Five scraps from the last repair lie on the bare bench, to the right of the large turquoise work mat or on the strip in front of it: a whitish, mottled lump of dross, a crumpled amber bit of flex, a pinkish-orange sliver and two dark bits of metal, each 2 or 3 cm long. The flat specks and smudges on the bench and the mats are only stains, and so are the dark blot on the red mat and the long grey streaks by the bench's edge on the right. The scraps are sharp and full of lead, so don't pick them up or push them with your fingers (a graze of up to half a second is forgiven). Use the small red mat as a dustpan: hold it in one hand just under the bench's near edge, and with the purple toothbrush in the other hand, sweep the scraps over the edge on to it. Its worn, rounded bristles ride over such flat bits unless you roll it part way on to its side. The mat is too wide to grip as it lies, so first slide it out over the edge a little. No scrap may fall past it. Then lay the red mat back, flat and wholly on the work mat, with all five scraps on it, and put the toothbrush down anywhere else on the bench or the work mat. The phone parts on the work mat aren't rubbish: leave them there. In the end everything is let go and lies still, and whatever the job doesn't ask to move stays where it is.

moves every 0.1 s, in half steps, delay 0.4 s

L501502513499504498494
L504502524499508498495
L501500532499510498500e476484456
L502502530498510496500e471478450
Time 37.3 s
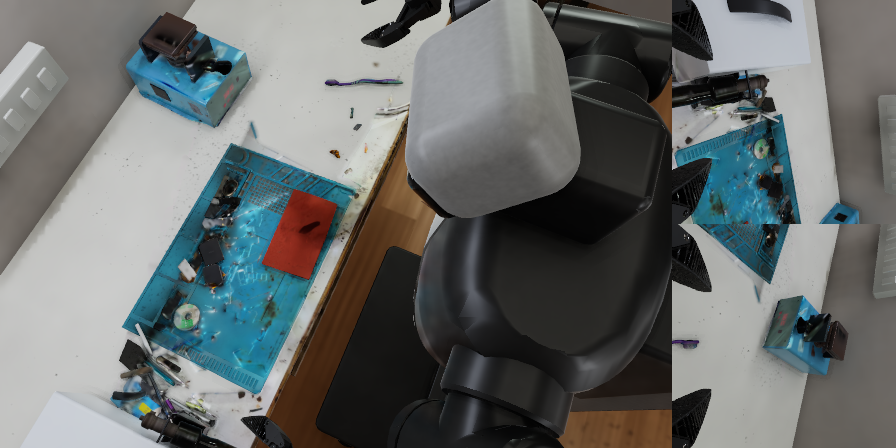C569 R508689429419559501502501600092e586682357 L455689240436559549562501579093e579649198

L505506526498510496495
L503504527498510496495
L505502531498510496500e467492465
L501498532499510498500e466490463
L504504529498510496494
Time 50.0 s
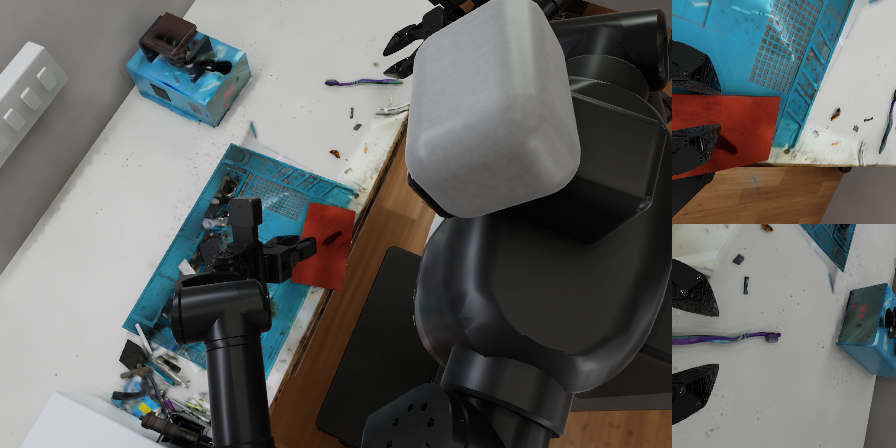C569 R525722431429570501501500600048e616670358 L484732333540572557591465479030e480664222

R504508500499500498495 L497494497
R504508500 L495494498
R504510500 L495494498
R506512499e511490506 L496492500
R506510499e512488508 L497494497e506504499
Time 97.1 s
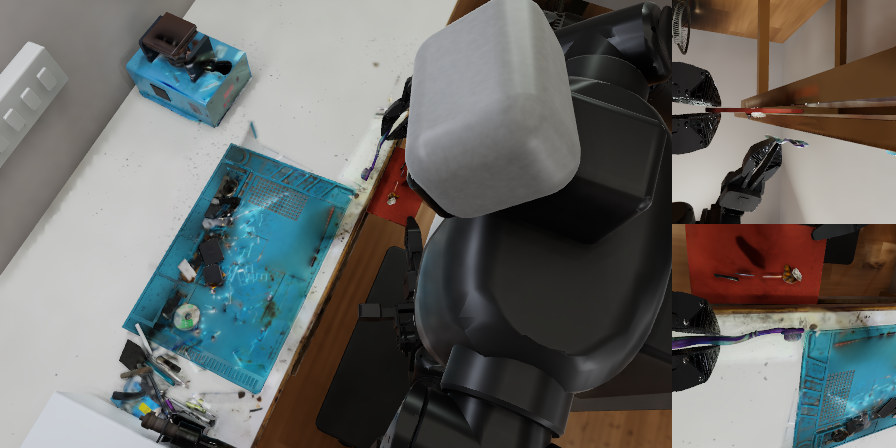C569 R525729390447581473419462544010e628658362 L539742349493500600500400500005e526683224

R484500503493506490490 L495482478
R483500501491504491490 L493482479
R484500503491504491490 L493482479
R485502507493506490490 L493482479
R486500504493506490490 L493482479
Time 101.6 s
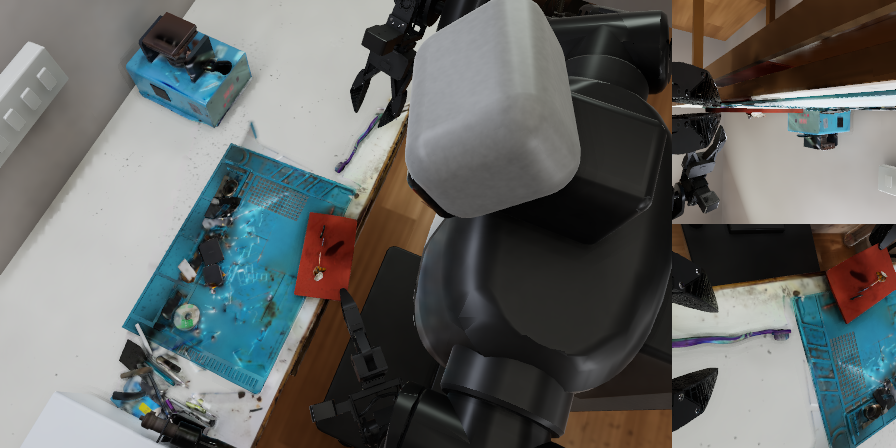C569 R516723396469586459422501562058e613660384 L502733307467500594499400500005e520667191

R503496501500500500508 L491500495
R503494501500500500507 L492500493500498500496
R503494501e504488509 L493500494
R501496502e503488512 L493500494498498501496
R502496504 L490500493
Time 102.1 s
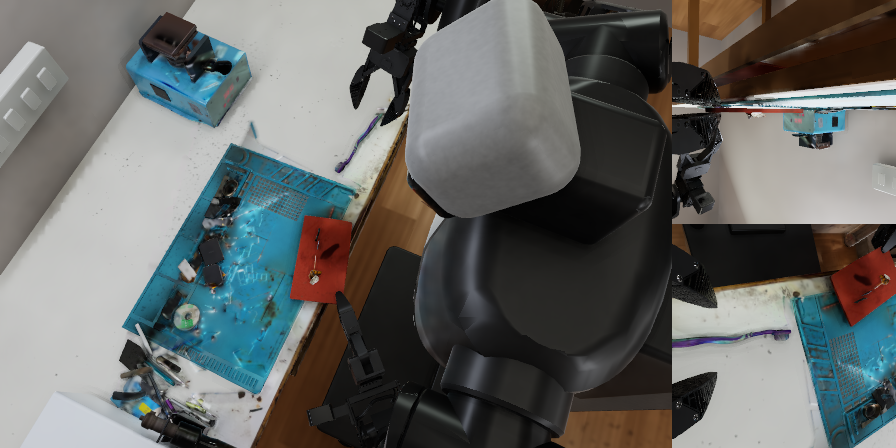C569 R516722396469586459422501562066e613658385 L500733306465500594500400500005e520666191

R503496501 L493500494
R503494501500500500508 L495504498500498500496
R502494499499500498508 L496506500
R501494502500500500506 L494506501
R498492501 L494506501
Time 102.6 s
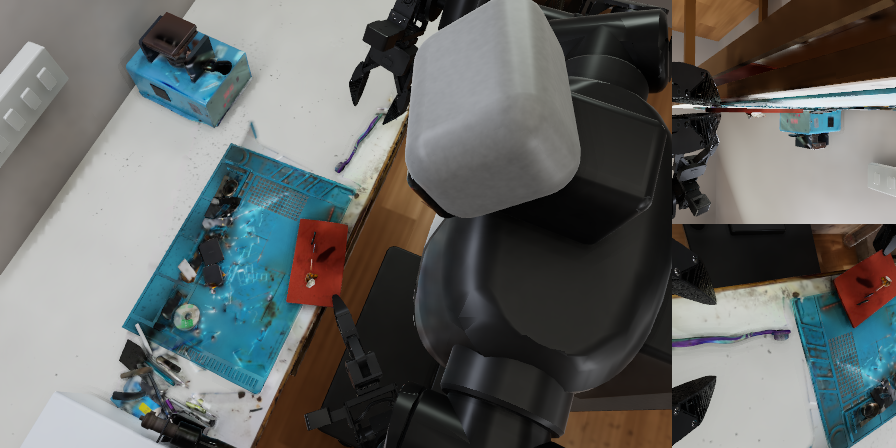C569 R516721396469586459422501562071e614657386 L498733304464500593500400500005e519666190

R501494502 L493506503
L495502504
L496500502
hold
hold
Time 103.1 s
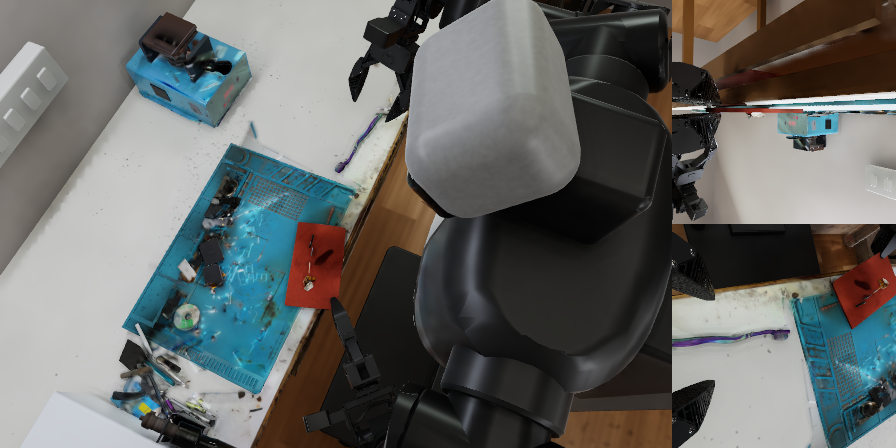C569 R516720397469586459422501562079e614657386 L497735303464501593500400500005e519666190

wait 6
L501500502500498500526
L500500500500498500526
L503500501502500499521
L502502499500500500508
hold
hold
hold
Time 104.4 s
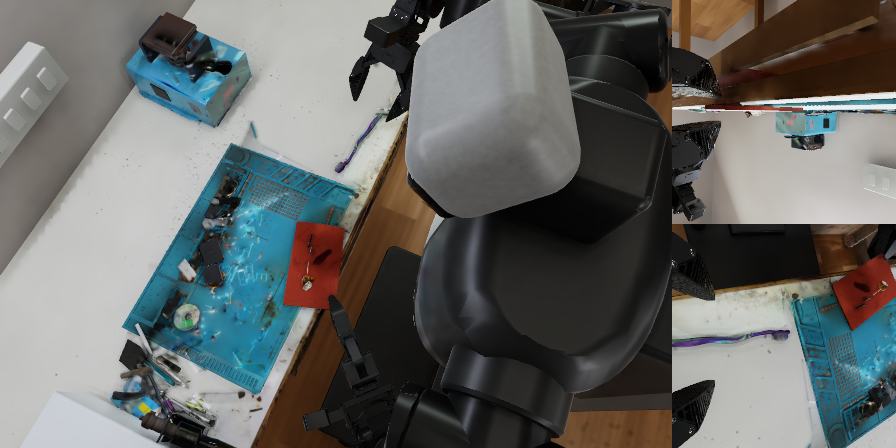C569 R517719397469586459422501562079e614656386 L497735304463500593500400500025e519667191

hold
L502500504496498486500
L501500508490494474500
L500494509489492470500
L500492509491490469500
L500492509491490469500
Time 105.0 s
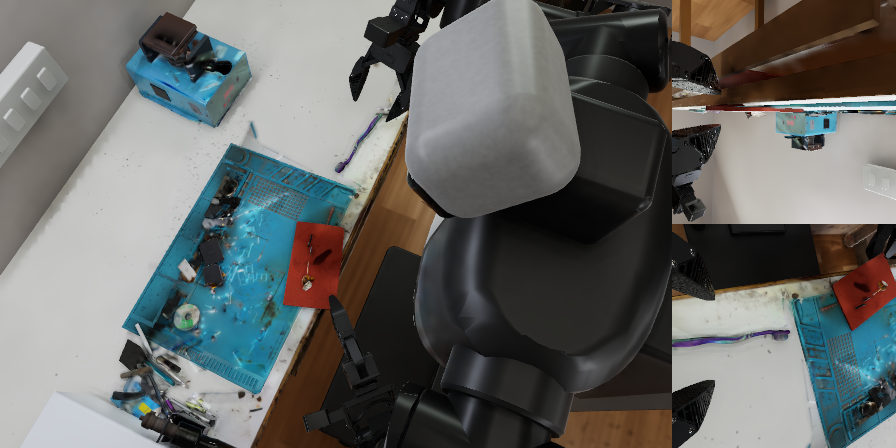C569 R517719397469586459422501562079e614656386 L497735304462502593498400501029e519666191

L500494509489492470500
L499494507490492472500
L497494508490492472500
L500494509491492469500
L498492510491492469500e514494492
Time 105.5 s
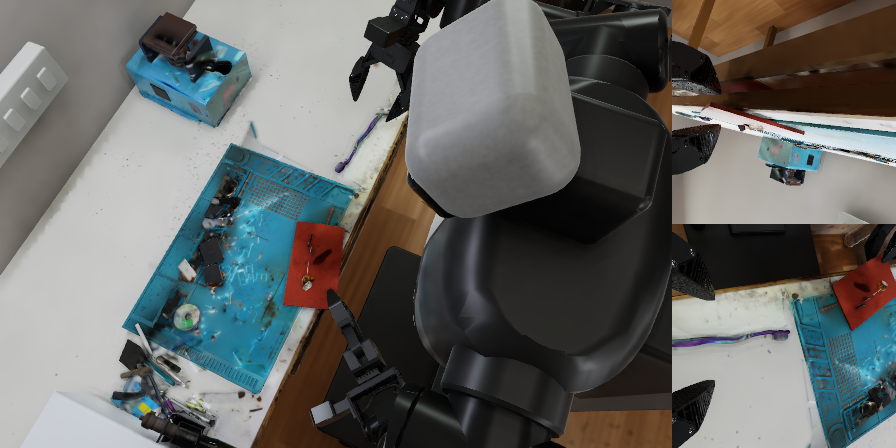C569 R517719397469586459422501562079e614656386 L497736307458522588470405510029e519663186

L498494510489492470500e517498494
L496492511489490470500
L490480511495494485500
L485472511
L491486504
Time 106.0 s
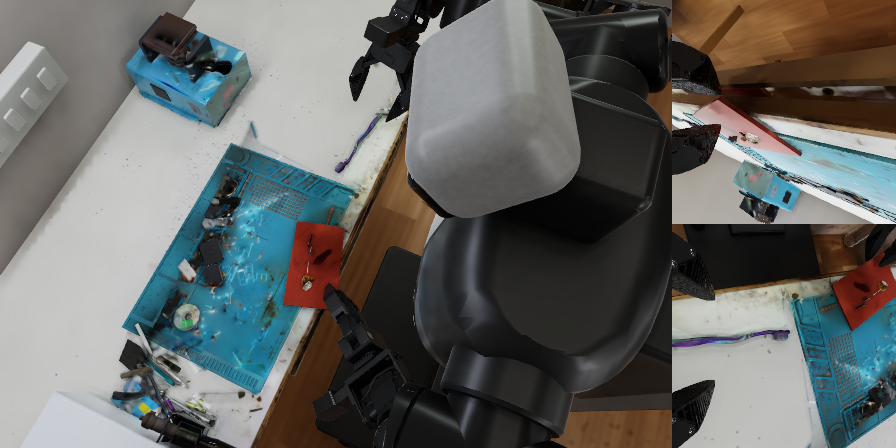C569 R517719397469586459422501562079e614656386 L497736309462543582444419517029e520660184

L488492503
L483494506
L473494508
L470496511
L468498512
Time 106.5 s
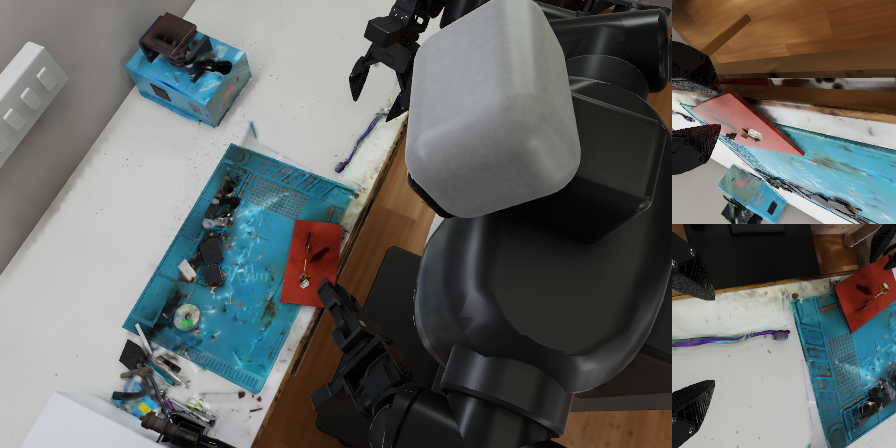C569 R517719397469586459422501562079e614656386 L496732311464550579435426517029e520660184

L478498510
L476498511
L474500511
L466498513
L476498511
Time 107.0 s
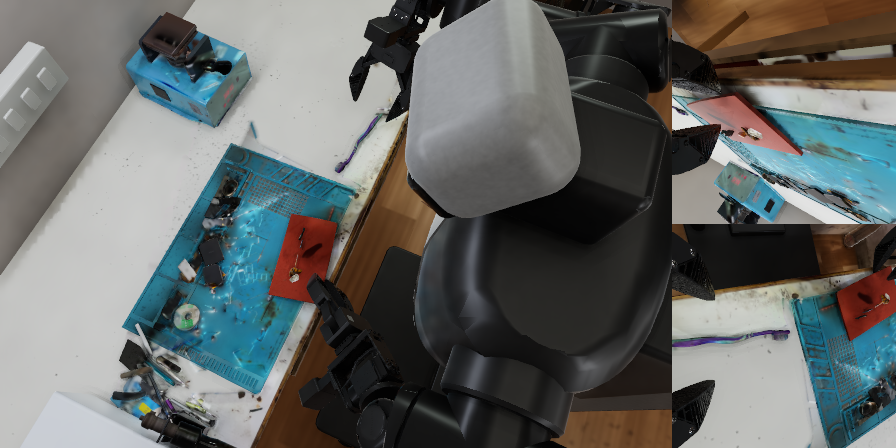C569 R517719397469586459422501562079e614656386 L490732313464550579435426517029e518661185

L476496511
L474498511
L468498512e500510511
L476500511e503508507
L497494499
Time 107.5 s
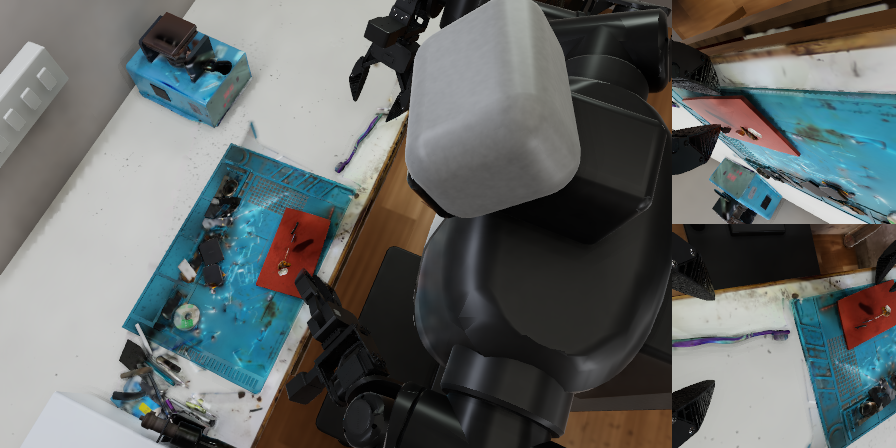C569 R517719397469586459422501562079e614656386 L485732315464550579435426517029e517663187

L516486491
L521486488
L513482490500500500512
L506478489500500500512
L502474486500500500508
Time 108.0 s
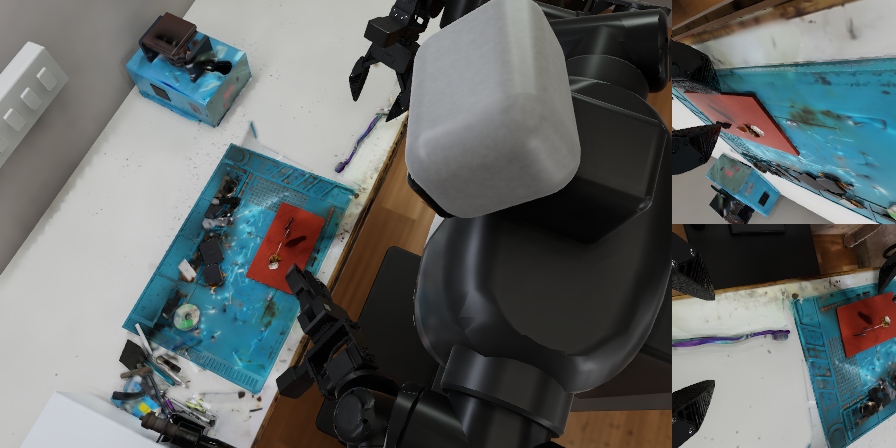C569 R517719397469586459422501562079e614656386 L481730317463550579436425517029e516664188

L502478486
L502480484499500498520
L501480482499500498520
L500478480498500501515
L501480482500500500505
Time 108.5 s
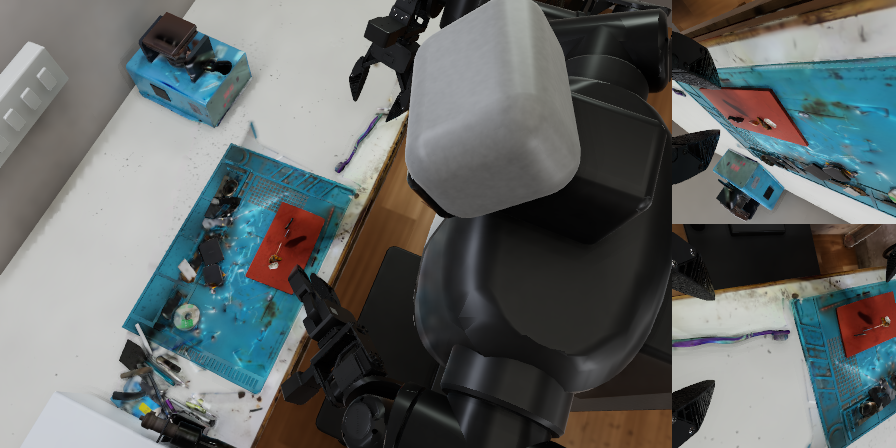C569 R517719397469586459422501562079e614656386 L484725315463549579436425516040e517660185

L501480482500502500521
L500478480498502501520
L500476480500500500515e501476482
L501480482500500500505e503478483
L500490489
